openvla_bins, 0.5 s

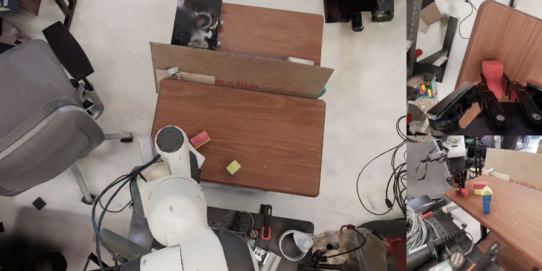R -82 82 1218, -1 21 98, -19 -96 21, 29. Camera 1239, 0 -21 -98

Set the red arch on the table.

128 128 128 128 128 128 20
